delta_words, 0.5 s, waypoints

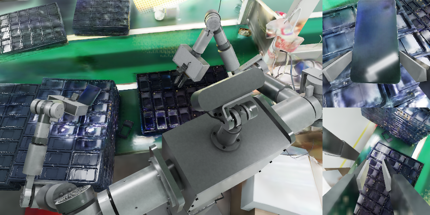R 76 902 663, -40 86 -30, -59 1 81, 22. L -387 1019 621, 22 82 53, 92 0 -38, 77. Camera 1211, 0 86 51, 100 0 0

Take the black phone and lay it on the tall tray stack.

R right 0 open 1 L right 2 down 12 tipaway 0 close 12
